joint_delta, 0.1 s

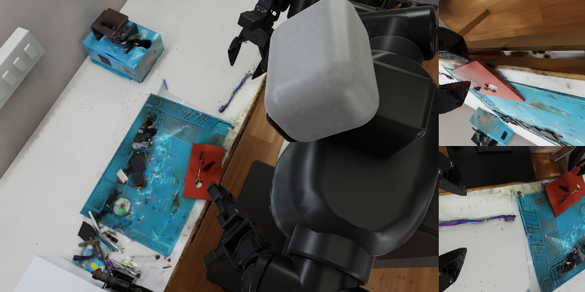R joints 27 -44 -21 -120 9 20 82, 297 -338 80, 13 50 -86, 97 -26 -1, 79. L joints 17 52 -60 -130 139 -30 -7, 228 24 22, 65 -58 -50, 66 10 74, 29. Camera 125 238 959, 15 -33 -93, -92 -40 0

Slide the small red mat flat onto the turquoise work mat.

R500500500500500500500501 L491501506497504500511501
